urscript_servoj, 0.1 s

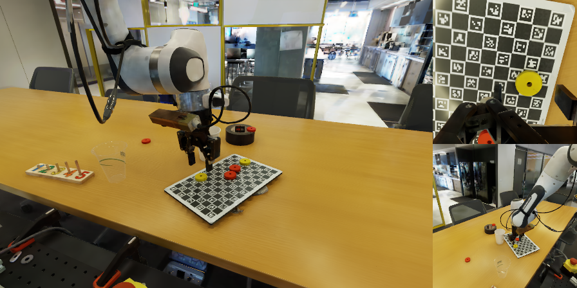R joints -21 17 8 -137 -16 153 16, 483 -115 60, -4 -7 -100, 28 96 -8, 60. Camera -3 -370 399, 83 35 -44, 38 -92 -1
servoj([-0.3704, 0.2989, 0.1381, -2.3852, -0.2792, 2.6650, 0.2859])
rq_move(72)

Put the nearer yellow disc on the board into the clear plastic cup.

servoj([-0.3553, 0.3261, 0.1239, -2.3780, -0.2998, 2.6865, 0.3216])
